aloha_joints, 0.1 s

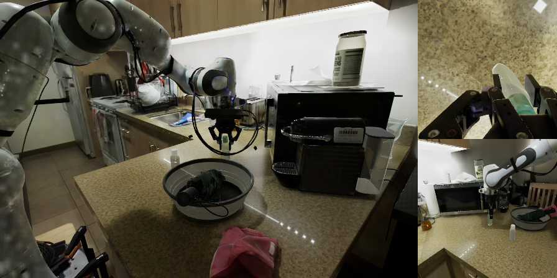R joints 19 34 -17 -89 11 121 -35, 695 68 71, 0 0 -100, -58 82 0, 35. Camera 98 -512 400, 62 71 -33, 74 -67 -4
[0.332, 0.595, -0.291, -1.554, 0.197, 2.119, -0.605, 0.39]

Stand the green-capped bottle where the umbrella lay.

[0.328, 0.614, -0.288, -1.536, 0.197, 2.125, -0.604, 0.00]
